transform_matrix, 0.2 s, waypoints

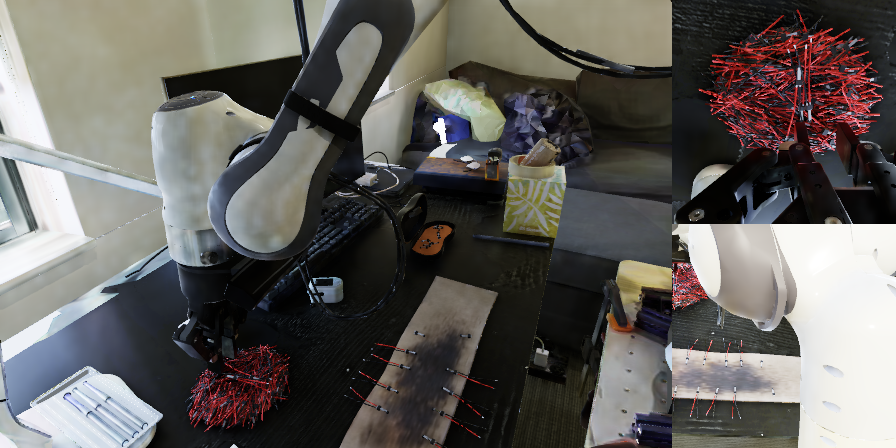R 568 291 67, 6 1 -100, -17 99 0, 26. Camera 158 611 497, 50 -75 -44, -84 -54 -5
matrix: -0.984 -0.170 0.060 0.568 -0.170 0.985 0.011 0.291 -0.061 0.001 -0.998 0.067; gripper: 0.026

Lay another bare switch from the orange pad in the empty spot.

matrix: -0.984 -0.171 0.058 0.563 -0.171 0.985 0.013 0.289 -0.059 0.003 -0.998 0.071
